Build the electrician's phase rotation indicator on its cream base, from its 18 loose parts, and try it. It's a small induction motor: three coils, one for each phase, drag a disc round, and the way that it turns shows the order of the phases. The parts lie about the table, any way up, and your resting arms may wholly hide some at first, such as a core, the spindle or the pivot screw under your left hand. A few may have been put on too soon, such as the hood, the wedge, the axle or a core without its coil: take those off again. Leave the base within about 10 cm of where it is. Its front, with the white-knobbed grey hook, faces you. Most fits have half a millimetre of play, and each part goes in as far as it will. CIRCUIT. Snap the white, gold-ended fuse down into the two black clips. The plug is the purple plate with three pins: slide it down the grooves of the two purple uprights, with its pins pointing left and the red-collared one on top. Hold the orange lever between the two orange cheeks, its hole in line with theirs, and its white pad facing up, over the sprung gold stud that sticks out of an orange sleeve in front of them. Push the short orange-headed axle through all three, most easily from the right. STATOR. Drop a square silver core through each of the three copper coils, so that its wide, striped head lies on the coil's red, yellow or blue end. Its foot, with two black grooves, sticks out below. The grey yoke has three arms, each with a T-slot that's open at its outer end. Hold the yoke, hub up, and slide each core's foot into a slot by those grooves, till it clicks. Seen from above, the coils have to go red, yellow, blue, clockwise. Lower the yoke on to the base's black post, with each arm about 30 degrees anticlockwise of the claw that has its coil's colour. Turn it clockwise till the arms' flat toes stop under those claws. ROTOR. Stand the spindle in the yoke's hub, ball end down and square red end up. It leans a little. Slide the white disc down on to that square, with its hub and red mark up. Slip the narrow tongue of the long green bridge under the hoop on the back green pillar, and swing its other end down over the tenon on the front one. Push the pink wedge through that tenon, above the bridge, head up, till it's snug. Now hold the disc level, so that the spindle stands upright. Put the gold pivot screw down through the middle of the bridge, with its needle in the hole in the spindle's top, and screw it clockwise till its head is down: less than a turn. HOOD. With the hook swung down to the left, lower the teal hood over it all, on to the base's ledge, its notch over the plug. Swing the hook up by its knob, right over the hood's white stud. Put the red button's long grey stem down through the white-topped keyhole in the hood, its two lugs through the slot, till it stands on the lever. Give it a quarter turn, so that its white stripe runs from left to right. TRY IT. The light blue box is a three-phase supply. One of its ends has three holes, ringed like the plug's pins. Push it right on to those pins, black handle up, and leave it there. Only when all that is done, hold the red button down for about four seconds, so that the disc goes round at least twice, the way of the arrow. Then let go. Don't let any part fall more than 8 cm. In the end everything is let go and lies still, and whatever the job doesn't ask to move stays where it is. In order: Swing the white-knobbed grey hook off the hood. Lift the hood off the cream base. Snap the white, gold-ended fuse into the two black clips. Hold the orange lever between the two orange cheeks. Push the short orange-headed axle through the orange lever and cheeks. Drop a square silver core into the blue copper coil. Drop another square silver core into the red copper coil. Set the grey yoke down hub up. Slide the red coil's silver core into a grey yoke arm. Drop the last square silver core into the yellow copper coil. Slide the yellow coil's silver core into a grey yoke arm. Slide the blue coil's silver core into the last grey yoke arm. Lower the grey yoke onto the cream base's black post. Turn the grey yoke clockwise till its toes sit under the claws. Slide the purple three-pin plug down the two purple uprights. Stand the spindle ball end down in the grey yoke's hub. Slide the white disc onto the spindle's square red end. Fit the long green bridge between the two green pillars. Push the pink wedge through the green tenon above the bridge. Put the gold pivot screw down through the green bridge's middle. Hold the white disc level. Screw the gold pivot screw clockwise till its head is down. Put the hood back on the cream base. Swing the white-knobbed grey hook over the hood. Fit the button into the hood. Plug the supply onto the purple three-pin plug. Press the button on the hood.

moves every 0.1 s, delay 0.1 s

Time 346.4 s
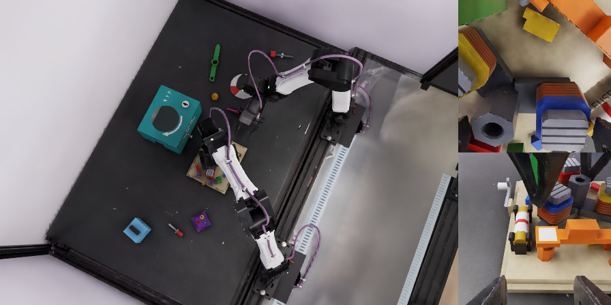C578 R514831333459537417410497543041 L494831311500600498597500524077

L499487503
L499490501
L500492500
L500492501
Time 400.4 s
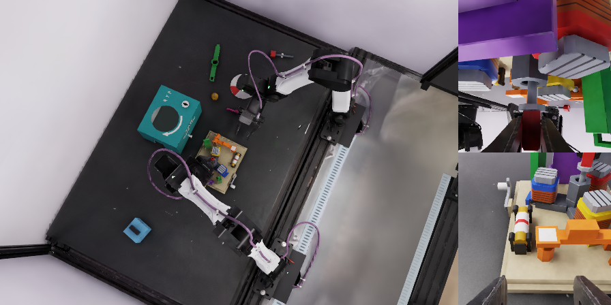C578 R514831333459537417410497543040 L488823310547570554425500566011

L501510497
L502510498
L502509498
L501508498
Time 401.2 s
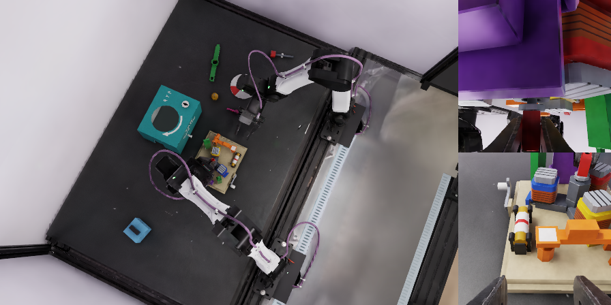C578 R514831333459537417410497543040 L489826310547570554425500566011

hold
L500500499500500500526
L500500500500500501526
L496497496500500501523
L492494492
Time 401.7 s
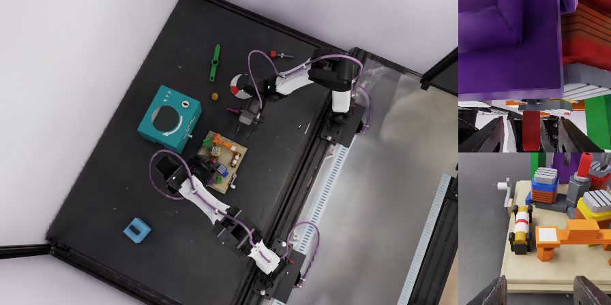C578 R514831333459537417410497543040 L489826310547570554425500566034

L487491487
L484489482
L479488478
L477489477
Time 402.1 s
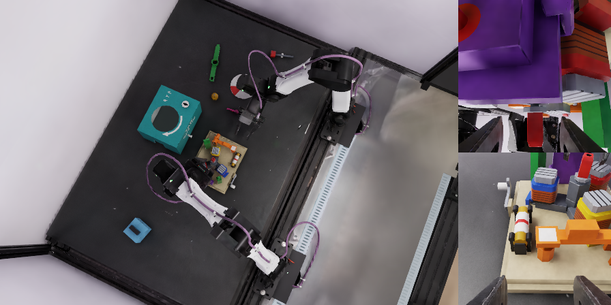C578 R514831333459537417410497543040 L485825306546571554424500565035

L478491475
L480493475
L483494477
L488494482501503500500
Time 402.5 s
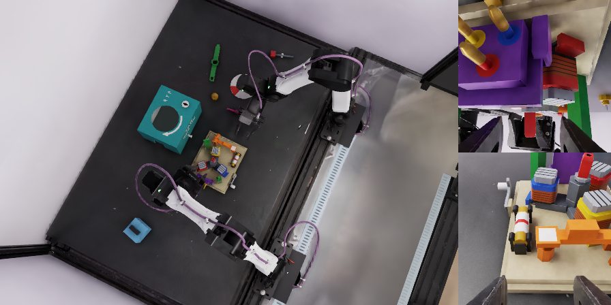C578 R514831333459537417410497543040 L479824299545571554423500564035

L490493486501503500500
L492493488501503500500
L492493490
L492493490
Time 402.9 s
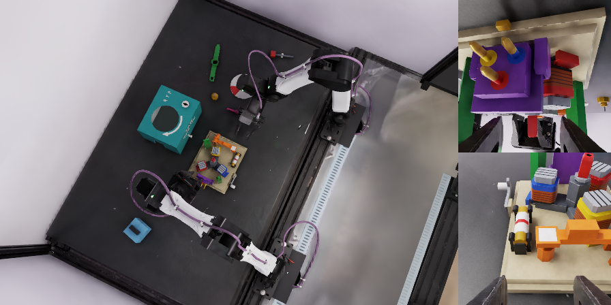C578 R514831333459537417410497543040 L475825295546571554424500565035

L492493490
L492493490
L492493490
L494493492
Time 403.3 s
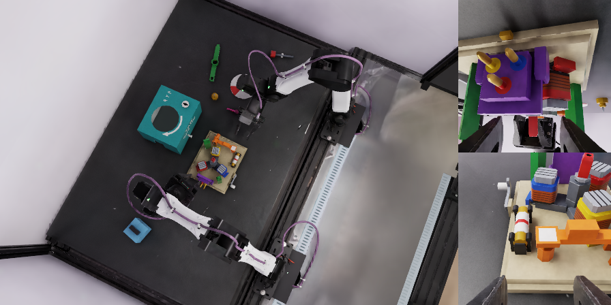C578 R514831333459537417410497543040 L473825293546571554424500566035

L496493495
L498493497
L498493498
L498493498
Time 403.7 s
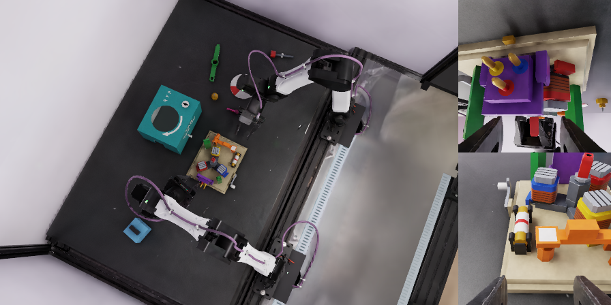C578 R514831333459537417410497543040 L473824292547571553425500566035

L498494498
L499496498
hold
hold
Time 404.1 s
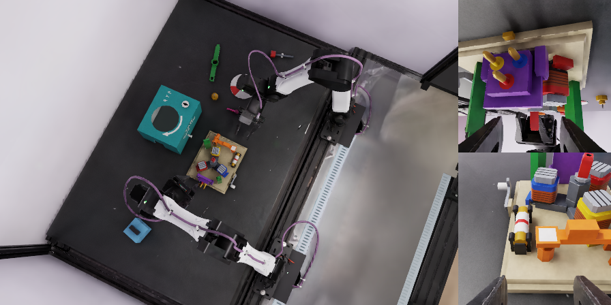C578 R514831333459537417410497543040 L472823291547570553425499566035

hold
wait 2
R501500510501503498500
R502500520502505497500
R505499533505509493500
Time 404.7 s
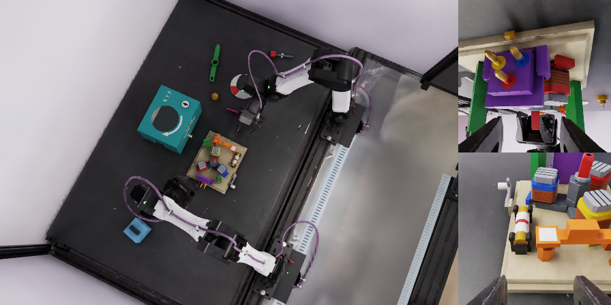C578 R514831334459538417410498544040 L472823291547570553425500567035

R506498544508513492500
R506495549512516490500
R507495550513517488500
R508498548514517486500
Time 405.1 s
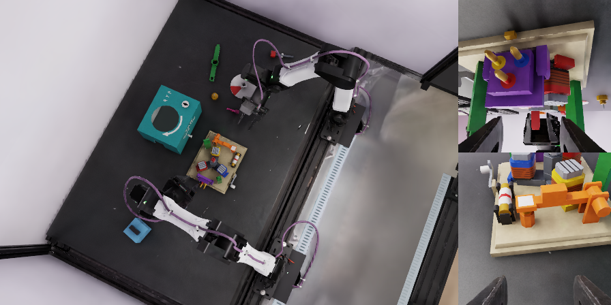C578 R516831345452545425416502555040 L472823291547570553425500567035

R509501548514518484500
R510503547514518483500
R511502547514518483500
R511501549514519483500
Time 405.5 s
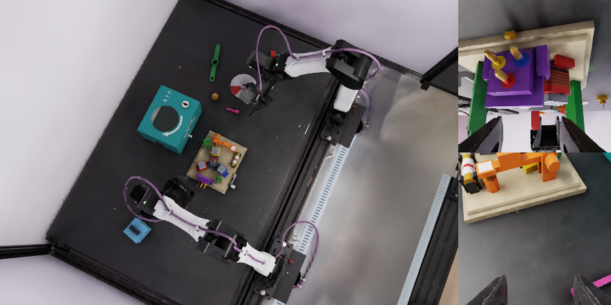C578 R518830360447562442428504569040 L472823291547570553425500567035

R511500550514520483500
R512500552514521483500
R513499553514521483500
R513499552513520484500
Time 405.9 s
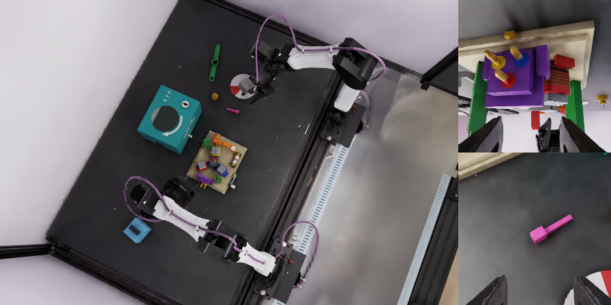C578 R519831371448574457440504580040 L472823291547570553425500567035

R512498548511518486500
R511498541509515488500
R509499528506511491500
R508501524504508492500
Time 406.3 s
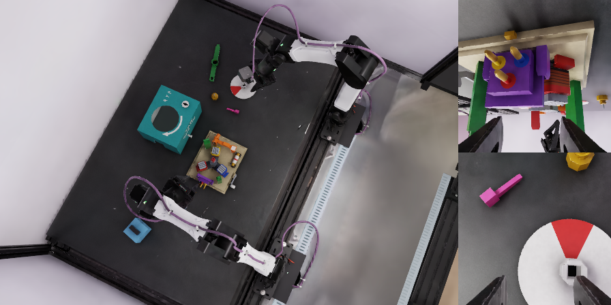C578 R522830385451583474453500588040 L472823291547570553425500567035

R507503522503507493500
R505503523503507494500
R504505520503506495500
R502508513502504495500
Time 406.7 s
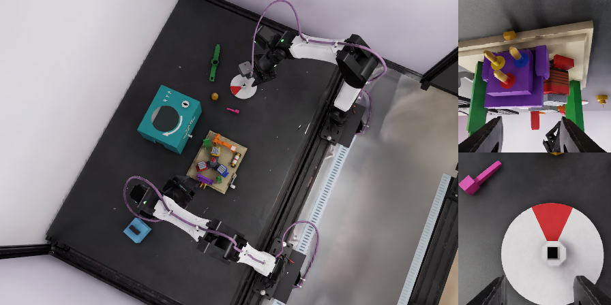C578 R523829388452585477456499590040 L472823291547570553425499567035

R500510509501503496500
R498511507501503497500
R496511506501503497500
R495510506501502498500
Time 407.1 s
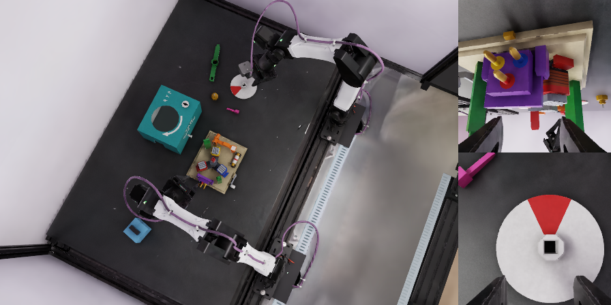C578 R523832389454586478457500590040 L472823291547570553425499567035

R496508507501503498500
R496506506502502499500
R496504506502502499500
R497503506
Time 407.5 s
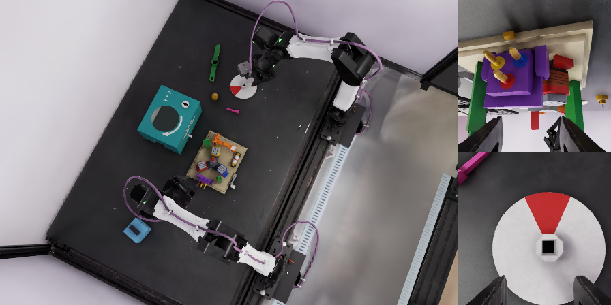C578 R523833390454586478458501591040 L472823291547570553425499567035

R497504505
R497504505
R497503505
R498501504
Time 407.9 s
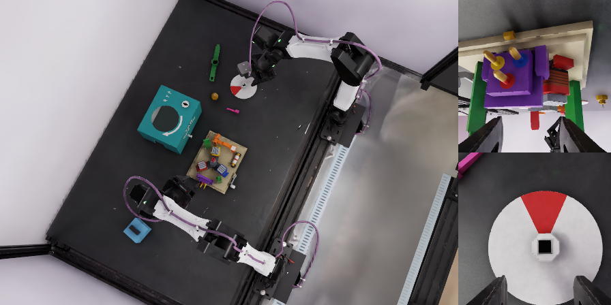C578 R523834390455587479459501591040 L472823291547570553425499567035

R497499502
R497497501
R498498500
hold
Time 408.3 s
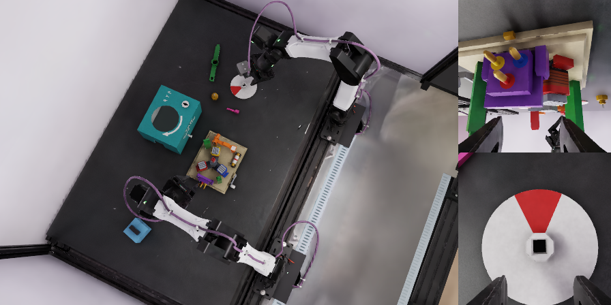C578 R522834391455587480460500591040 L472823291547570553425499567035

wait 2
R497506498500501500500
R493512497
R494512497
R495515496499502500500
R497515497
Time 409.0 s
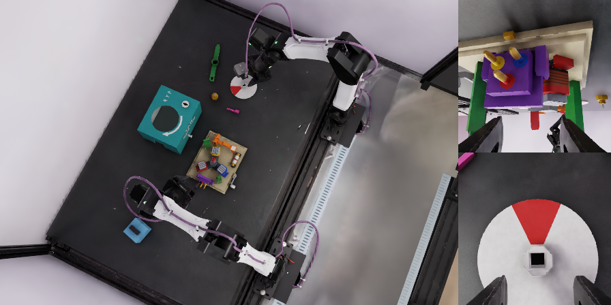C578 R519835391454587481460499592040 L472823291547570553425499567035

R497516496
R501517495
R503518494
R504518495
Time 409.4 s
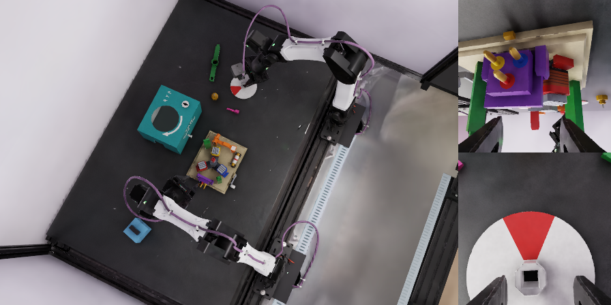C578 R516837391452586482461498592040 L472823291547570553425499567035

R504518495
R504519494499501497500
R506517494499501497500
R507514494
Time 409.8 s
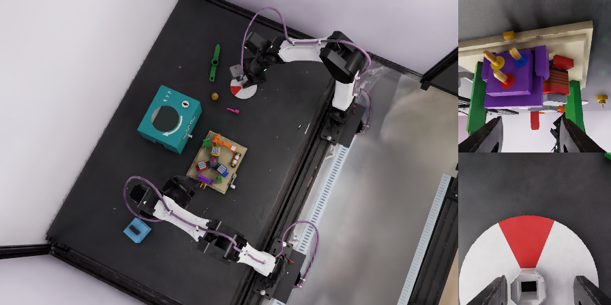C578 R515839390452586482461498592040 L472823291547570553425499567035

R508512495
R508511496498500498500
R509511495498500497500
R509511495498500497500
